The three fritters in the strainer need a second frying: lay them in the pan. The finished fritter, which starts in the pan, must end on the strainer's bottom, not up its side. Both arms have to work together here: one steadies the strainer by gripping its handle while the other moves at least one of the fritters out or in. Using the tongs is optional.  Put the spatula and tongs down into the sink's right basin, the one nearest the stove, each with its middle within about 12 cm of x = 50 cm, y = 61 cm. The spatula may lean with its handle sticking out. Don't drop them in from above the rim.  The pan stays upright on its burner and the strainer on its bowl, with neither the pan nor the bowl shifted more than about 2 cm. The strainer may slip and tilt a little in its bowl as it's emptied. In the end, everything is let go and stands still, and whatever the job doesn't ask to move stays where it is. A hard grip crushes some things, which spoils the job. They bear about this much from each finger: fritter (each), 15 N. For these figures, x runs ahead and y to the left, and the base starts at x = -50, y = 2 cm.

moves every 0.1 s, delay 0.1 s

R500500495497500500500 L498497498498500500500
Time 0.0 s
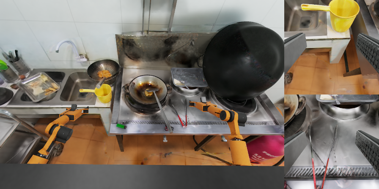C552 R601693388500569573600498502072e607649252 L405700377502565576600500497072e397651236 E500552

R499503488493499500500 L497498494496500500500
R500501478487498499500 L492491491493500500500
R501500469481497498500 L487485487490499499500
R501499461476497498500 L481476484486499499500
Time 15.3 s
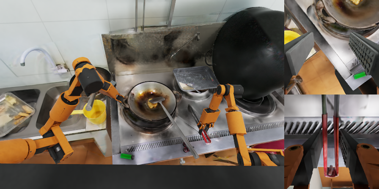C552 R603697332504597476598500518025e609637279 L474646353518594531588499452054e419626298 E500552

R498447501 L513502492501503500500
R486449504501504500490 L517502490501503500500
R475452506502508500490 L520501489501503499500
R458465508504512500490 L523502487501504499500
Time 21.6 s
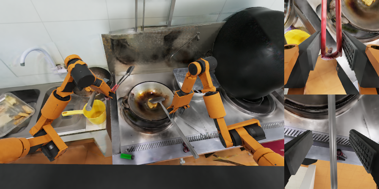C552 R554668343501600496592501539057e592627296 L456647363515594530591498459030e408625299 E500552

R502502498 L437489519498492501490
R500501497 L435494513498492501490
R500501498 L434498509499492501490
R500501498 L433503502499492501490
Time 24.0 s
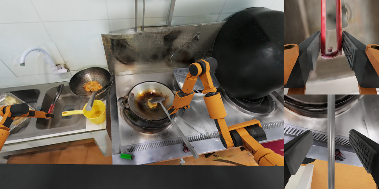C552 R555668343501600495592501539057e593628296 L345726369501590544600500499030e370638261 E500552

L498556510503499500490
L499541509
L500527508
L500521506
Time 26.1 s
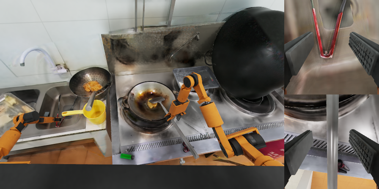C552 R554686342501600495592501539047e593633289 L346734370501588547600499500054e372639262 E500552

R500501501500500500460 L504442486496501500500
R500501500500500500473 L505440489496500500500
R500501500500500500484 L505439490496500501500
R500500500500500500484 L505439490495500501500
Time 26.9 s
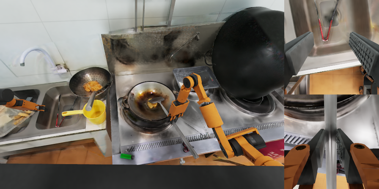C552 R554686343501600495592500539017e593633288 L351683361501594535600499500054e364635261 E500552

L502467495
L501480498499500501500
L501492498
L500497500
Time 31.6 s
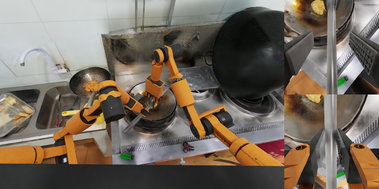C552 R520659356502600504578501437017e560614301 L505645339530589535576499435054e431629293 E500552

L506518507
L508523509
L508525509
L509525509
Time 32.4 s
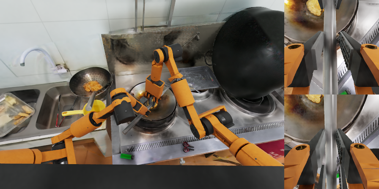C552 R521659356502600504578500437017e560614301 L510658344530589535576499436018e430631290 E500552

L500500500500500500482e504503495
L500500500500500500483e504503495
L500501500499500500482
hold
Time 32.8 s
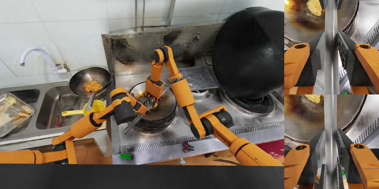C552 R521659356502600503577500437017e560614301 L511658344531589535576499435018e430632289 E500552

hold
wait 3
R500501500500499500540 L500500500
R500500500500499500540
R499500500500500500537
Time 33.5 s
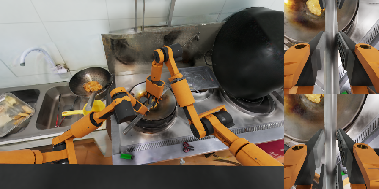C552 R521659357502600504578501438040e560614301 L510659344530589534577499436018e430632289 E500552

R500500500500501500518
R500497500500501500505
R500494500
R500480499
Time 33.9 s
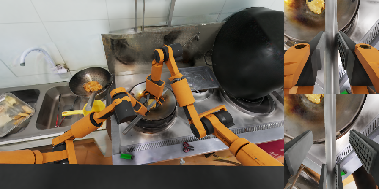C552 R521658357502600504578501437057e560613302 L510659344530589534576499436018e430632289 E500552

R499466498
R521469503502497499516e516492514 L498499500
R545479506503494499516e533502513 L496499501
R562495509503494498512 L485497506500498500490
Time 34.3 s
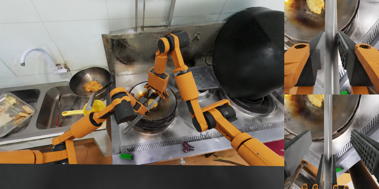C552 R529646357503600506581501441069e566611305 L510658344530589534576498435018e429632289 E500552

R564505509503494498500 L474494510499496501490
R567509508503494498500 L459490516498493501490
R567509508503494498500 L449487520497491501490
R567509509503494498500 L443486522497490502490
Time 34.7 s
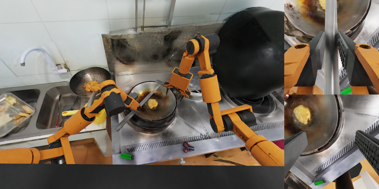C552 R557648361505599511587502450071e586617305 L494655350526590534582498443018e424631292 E500552

R567508509503493499500e545513489 L442485522497491502490
R567508509503493499500e544512486 L441485522497491502490
R567509508503495498500 L441484522498491502490
R567509508503494498500 L441485522498491502490e469487516
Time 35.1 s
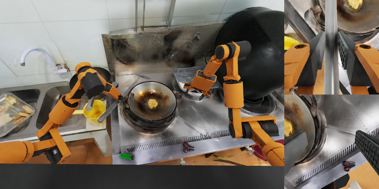C552 R584651365506598516592501460071e606621300 L469648359519592533589498454018e413627298 E500552

R567509508503493498500 L441485522497490502490e469485516
R567508508503494498500 L439487520497490501490
R567508509503494498500 L438489517498491501490
R560507508503495499500 L436494511498491502490
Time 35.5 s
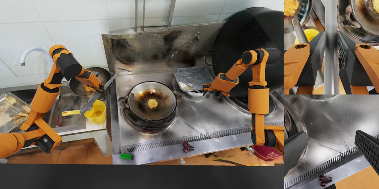C552 R612654368507597522596500471071e624622293 L444643368513594532594498467018e401623302 E500552

R553506506503495499500 L436497506498491501490
R537505504502497499500 L435502500499491501490
R523503502501499500500 L435505496499491501490
R510501501 L436509492499491500490e472509480
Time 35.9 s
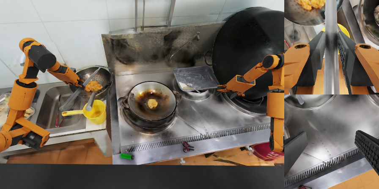C552 R628656370506596526597500476071e634621288 L416643369507595531598499480018e387622299 E500552

R503501500 L437511489499492500490e473511476
Re495502501 L438512487499492500490
L437512487500492500490
L437513487500492500490
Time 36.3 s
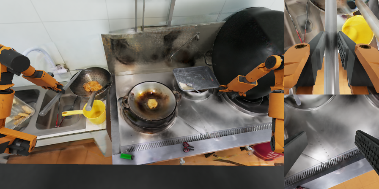C552 R629656370506596526597500476071e635621287 L390647364504595531600499491018e374625289 E500552

L437514487499492500490
L440521488499492500490
L443528489499492500490e485508472
L454541491498493500490e494512472
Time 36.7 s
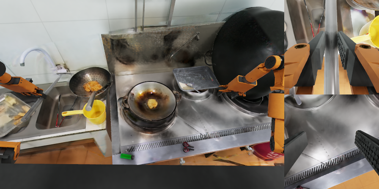C552 R629656370506596526597500476071e634621287 L365656359501595530600498502018e365628277 E500552

L464552493498493500490
L478559496498495500490
L490562500498496500490
L500564502498498500490
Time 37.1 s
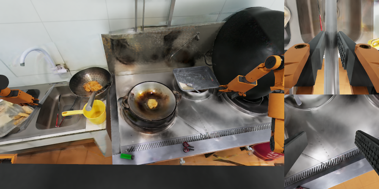C552 R629656370506596526597500476071e634621287 L354679358498596528599499511018e365633268 E500552

L504565502497498500490
L507564503497498499490
L507564503
L506557503499499500490
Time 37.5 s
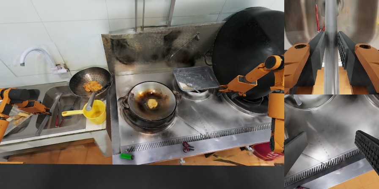C552 R629656370506596526597500476071e634621287 L356706360498597525599498513018e370637265 E500552

L505552503498499500490
L503538503
L501526503
L500520502
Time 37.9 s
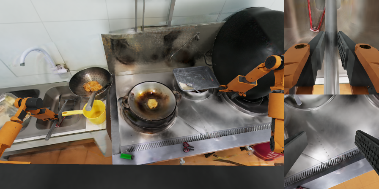C552 R629656370506596526597500476071e634621288 L357724361498597523599499514018e374638266 E500552

L500517501
L500513503
L500510504
L501506502
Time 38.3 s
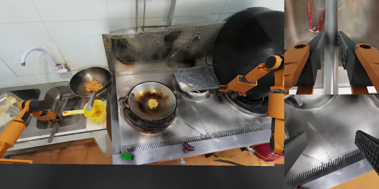C552 R629656371506596526597500476071e634621288 L356728363498597524599499514018e375638267 E500552

L501503501
R500500500 L500500500500500500490 B500500500
L500500500
L505505496
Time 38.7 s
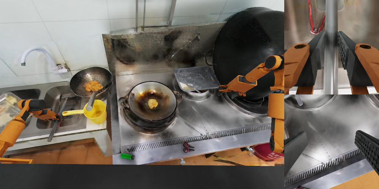C552 R629656370506596526597500476071e634621288 L356728363497597524599500513018e375638268 E500552

L502499498
hold
hold
L501500500499500499528
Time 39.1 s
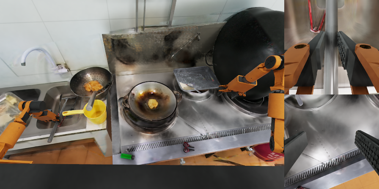C552 R629656370506596526597500476071e634621288 L356728362497597524599500514018e375639267 E500552

L501500500499500499528
L500500501500500500525
L500500500500500500508
L500497499
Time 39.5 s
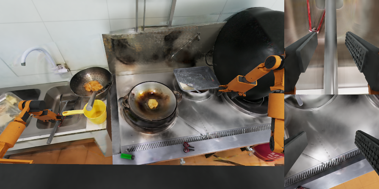C552 R629656370506596526597500476071e634621288 L357727362498597524599499514044e375638267 E500552

L500494498
L499479494
L498466490
L496452488
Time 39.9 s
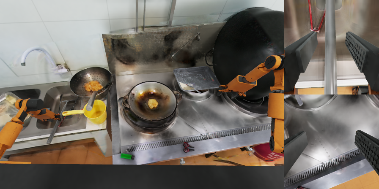C552 R629656370506596526597500476071e634621288 L357719360498597524599499513044e373638265 E500552

L496443487
L495438491
L495436494
L500434497500502500500
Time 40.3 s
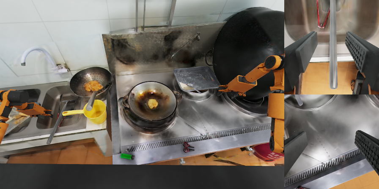C552 R629656370506596526597500476071e634621288 L355693355498597524599499513044e368636264 E500552

L504434499500503500500
L520441505500509500528
L536448510500515500528
L542459512500517500520
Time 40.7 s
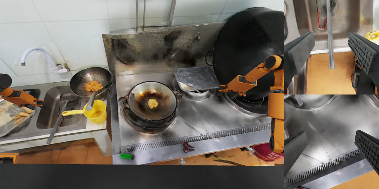C552 R629656370506596526597500476071e634621288 L362668356501597523600499501067e365631273 E500552

L541469513500516500505
L530480510500511500500
L518487507500507499500
L508494503500504500500
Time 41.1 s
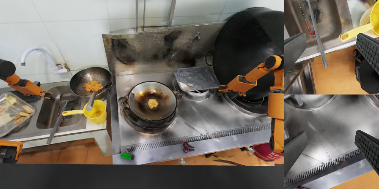C552 R629656370506596526597500476071e634621288 L375659360505597523599499484071e366627282 E500552

L502498501
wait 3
B500503505
B500506511
B500509516
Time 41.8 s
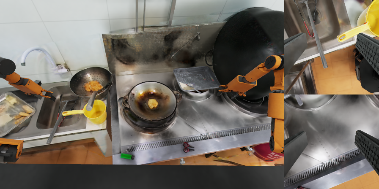C552 R628656371506596526597500476071e633621288 L376658361505597523598499483071e366626282 E500552

B500511518
B500511520
B500511521
B500511521
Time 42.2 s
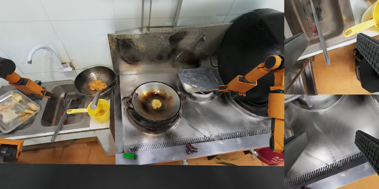C551 R627657380505596526598500478071e634622297 L375658364505597523599499485071e367626286 E500552

B500512521
B500512521
B500512521
B500512521
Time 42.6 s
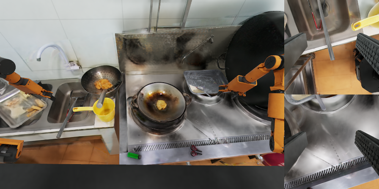C552 R626656373506596526597500477071e632621290 L373657359505597523599499484071e365625280 E500552

B500512521
B500512521
B500511521
B500511521
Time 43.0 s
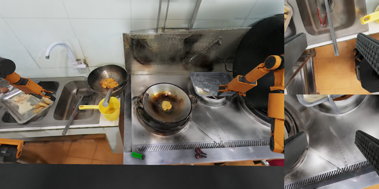C552 R626657372506596526597500478071e633622289 L373658358505597523599499484071e366627279 E500552

B500511521
B500511521
B500512520
B500512520
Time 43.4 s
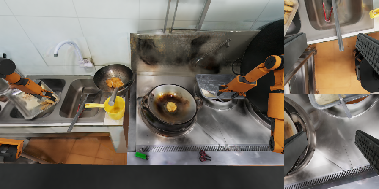C553 R626657372506596526597500477071e633621290 L373658358505597523599499484071e365626280 E500552

B500512521
B500512521
B500511521
B500511521
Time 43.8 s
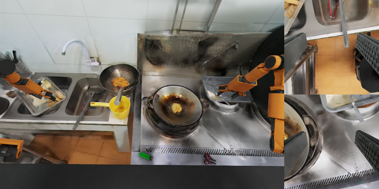C552 R632657379506596526597500477071e638622296 L379659365505597523599499484071e371627287 E500552

B500511521
B500512521
B499512521
B499512521
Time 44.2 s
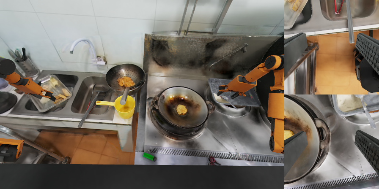C552 R626658373506596526597500478071e633622290 L374659359505597523599499484071e366627281 E500552

B499511521
B499511521
B499511521
B499512520
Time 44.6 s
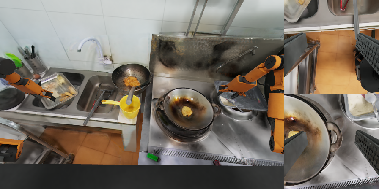C552 R624654371506596526597500477071e631618288 L371655358505597523599499484071e363623280 E500552

B499512521
B499512521
B498512521
B498512521
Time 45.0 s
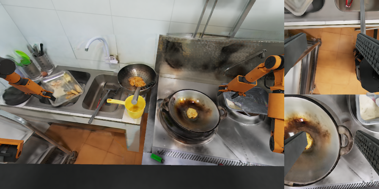C551 R624657375506596526597500477071e631622292 L372659361505597523599499484071e364627283 E500552

B498512521
B499511521
B499511520
B499511520
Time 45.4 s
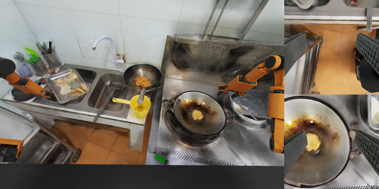C551 R626656373506596526597500477071e633621290 L374657361505597523599499484071e365626282 E500552

B499512521
B499512521
B499512521
B499512521
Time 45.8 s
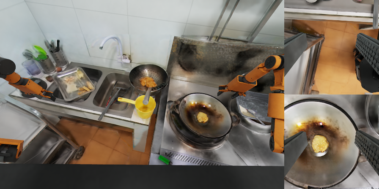C552 R627654372506596526597500478071e634619289 L375656358505597523599499484071e367624279 E500552

B499512521
B499512521
B499511521
B499511521
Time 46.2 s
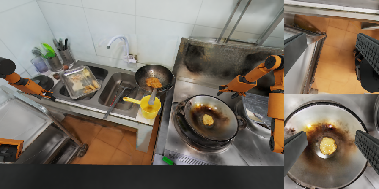C552 R629658374505596526598500479071e636623291 L376660357504597523599499485071e369628279 E500552

B499511521
B499512521
B499512520
B499512520
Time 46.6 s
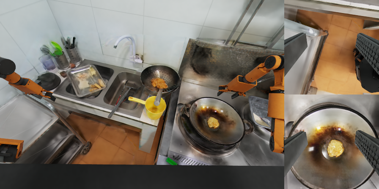C552 R622656375506596526597500477071e629621292 L369658362505597523599499484071e361626283 E500552

B498512521
B498512521
B499512521
B499512521
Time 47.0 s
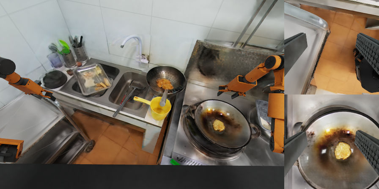C552 R625660370506596526597500477071e632625287 L372662356505597523599499484071e364630278 E500552

B499512521
B499512521
B499511521
B499511521
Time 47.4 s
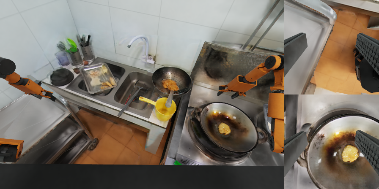C552 R625657375506596526597500478071e632622292 L373659361505597523599499484071e365627282 E500552

B499511521
B503509521
B507507521
B510504520
